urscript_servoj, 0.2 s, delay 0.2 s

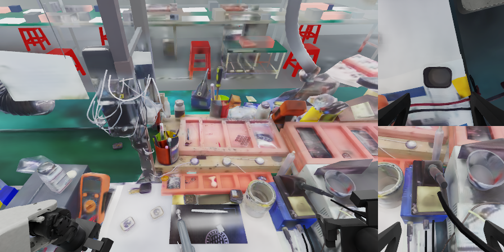R joints 40 -36 -15 150 -53 -54 -36, 359 -318 221, 79 -8 -61, 0 -99 14, 89. L joints 31 88 -67 -125 -7 25 57, 322 362 60, -1 -6 -100, -97 22 -1, 66. Torso joints -336. Base. Camera 158 60 709, 74 1 -67, 1 -100 0
servoj([0.6923, -0.6198, -0.2589, 2.6140, -0.9263, -0.9366, -0.6311]) # right
rq_move(3) # right
servoj([0.5343, 1.5297, -1.1689, -2.1843, -0.1160, 0.4311, 0.9924]) # left
rq_move(68) # left
set_torso([-0.336])
set_base([0.000, 0.000, 0.0000])

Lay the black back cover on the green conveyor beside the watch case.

servoj([0.5249, 1.5123, -1.1797, -2.1668, -0.1269, 0.4292, 0.9782]) # left
rq_move(66) # left
set_base([0.000, 0.000, -0.0001])
